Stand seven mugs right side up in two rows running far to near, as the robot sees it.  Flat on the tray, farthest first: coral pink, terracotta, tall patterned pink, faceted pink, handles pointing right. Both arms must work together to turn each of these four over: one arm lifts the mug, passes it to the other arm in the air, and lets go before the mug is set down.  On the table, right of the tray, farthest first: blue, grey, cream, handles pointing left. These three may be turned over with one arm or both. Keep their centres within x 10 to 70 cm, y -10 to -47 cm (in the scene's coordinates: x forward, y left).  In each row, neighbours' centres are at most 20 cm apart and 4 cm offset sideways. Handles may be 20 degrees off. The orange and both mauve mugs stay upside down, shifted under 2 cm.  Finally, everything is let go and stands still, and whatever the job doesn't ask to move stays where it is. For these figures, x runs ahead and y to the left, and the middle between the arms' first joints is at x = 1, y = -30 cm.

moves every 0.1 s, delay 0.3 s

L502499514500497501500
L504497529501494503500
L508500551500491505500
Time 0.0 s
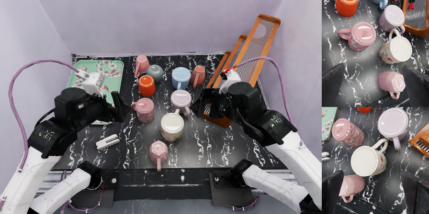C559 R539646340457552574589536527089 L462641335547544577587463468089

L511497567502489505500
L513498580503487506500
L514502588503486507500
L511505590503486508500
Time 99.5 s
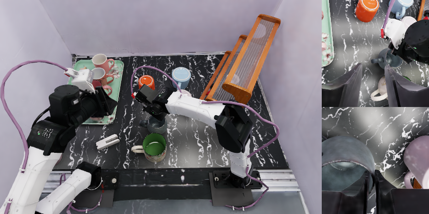C559 R499693355487591540559475577037 L453642340533544583592464483035

R514484488494500492500 L508487527504500502500
R517459487494502495500 L516480548506500503500
R516437489495505500500 L522474565507500504500
R518420491499513516500 L530473579509500505500
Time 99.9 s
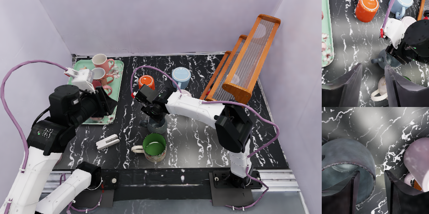C559 R499693355487591540559475577039 L453642341534544583592464482035

R524410492501521531500 L534476585509500507500
R537419493504528541500 L538488582508503511506
R543434494505531545500 L539496579507505515506
R542461490505528539500 L541510572508512521510
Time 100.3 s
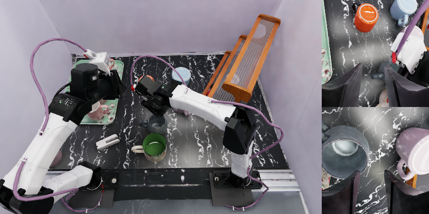C559 R502672354481589542566480573039 L463644364532550580594471481035

R534476490504525534500 L543520567508518526506
R524488492502518525500 L547527560512524528507
R519493493501514518500 L550529557515528527500
R509497497500507510500 L552531552518528524500
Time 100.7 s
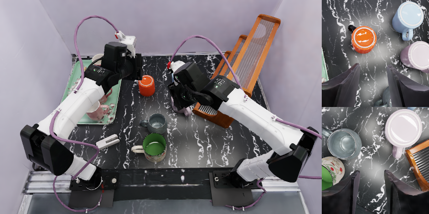C559 R520654351465574557586501551039 L476649385531555577595486472044

R503503498498502504500 L555530550519527520500
R498506501 L552530542518524515500
R496508502497500501500 L549528536516521510500
R496508502 L538521526512515506500
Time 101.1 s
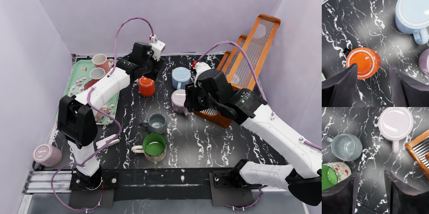C559 R528650347462566565591513540039 L491667400535560572584514448049

R495507502 L530513521509510502500
R495507502 L519499514505505499500
R495506502 L512491509503502496500
R495506502 L507485506502500496500
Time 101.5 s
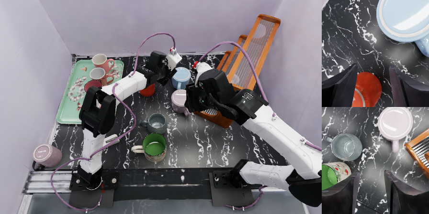C559 R529650347462566565591514540039 L504686409540561568568530433049

R496505502 L506485505502500496500
R497505502 L505485505502500496500
R499503501 L505485505502500496500
L505485505502500496500
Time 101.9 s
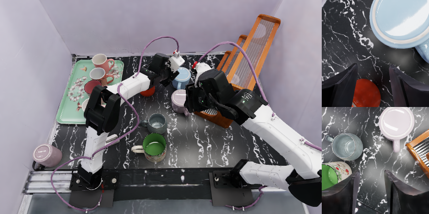C559 R528651347461566564590514540039 L506687410541561568567531433049

L505485505502500496500
L505487504501500496500
L503493502
L501498500
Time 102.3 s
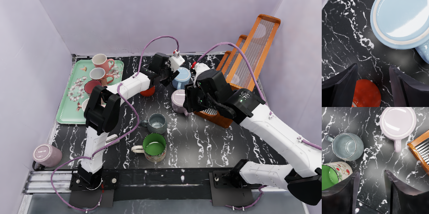C559 R527652347461567563591515539039 L506686410541559569567531433049

L500502499
L499502499
L498502500
L498502500
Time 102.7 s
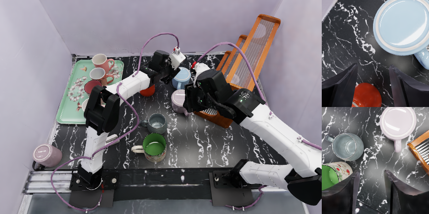C559 R527652347461567563591515539039 L507683411543557570568530433049

L498502500
L498502500
L498502500
hold
hold
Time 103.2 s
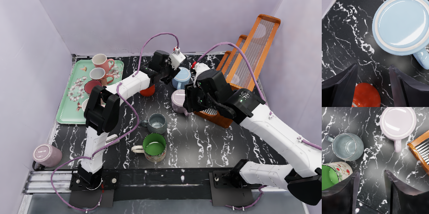C559 R527652347461567563591515539039 L507683411543558569568529433049

L507505488498514504460
L514510476495527508460
L513509477496526508463
L509505484497519506490
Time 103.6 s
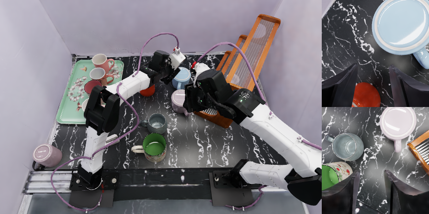C559 R527652347461567563591515539039 L508684410544558568567529432037

L504502493500511503500
L502500498500506502500
L510501505505506497500
L518501512509506492500
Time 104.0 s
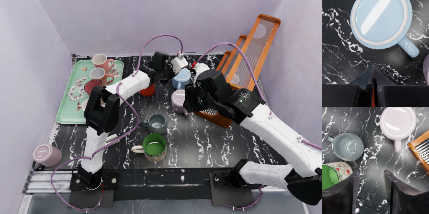C559 R527652347461567563591515539039 L511686406552563557553528420000

L519512512511506490500
L515524509511506490500
L505539502505504496500
L499544499501502500500
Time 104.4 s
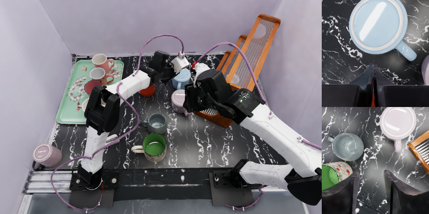C559 R527652347461567563591515539039 L514685408558558557550530419000

L497534500499501502500
L495525499499501502500
L497516500499501502500
L499511502499501502500
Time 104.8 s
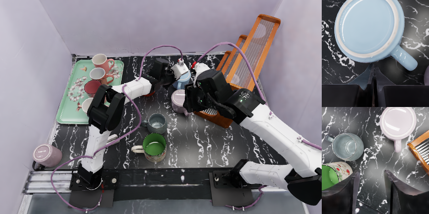C559 R527652347461567563591515539039 L515695407561556556549529418000

L504510506
L507509510499501502500
L510505512
L509503512
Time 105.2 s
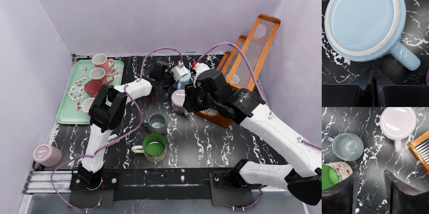C559 R527652347461567563591515539039 L515700408560558555549528418000

L509502511
L509502512
L508502511
L509502511
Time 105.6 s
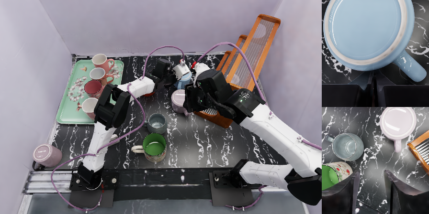C559 R527652347461567563591515539039 L518701412559559555549527417000

L509502510
L509501510
L509501509
L509501509
